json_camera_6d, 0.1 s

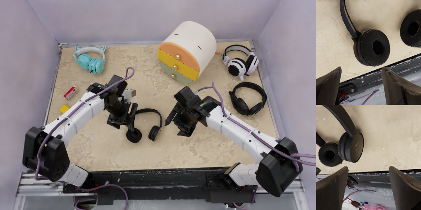R 67 96 817, -27 25 93, 81 59 8, 63. L -138 94 838, 28 43 86, 94 7 -34, 62. Camera 898, -1 -40 -92
{"right": {"position": [0.067, 0.096, 0.817], "rotation": [0.524, -0.770, 0.364, 0.806, 0.586, 0.080], "gripper": 0.063}, "left": {"position": [-0.138, 0.094, 0.838], "rotation": [0.211, -0.901, 0.380, 0.936, 0.074, -0.345], "gripper": 0.062}}

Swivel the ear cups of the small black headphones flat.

{"right": {"position": [0.036, 0.089, 0.816], "rotation": [0.508, -0.789, 0.346, 0.807, 0.576, 0.129], "gripper": 0.063}, "left": {"position": [-0.127, 0.098, 0.824], "rotation": [-0.099, -0.911, 0.400, 0.916, -0.240, -0.321], "gripper": 0.063}}
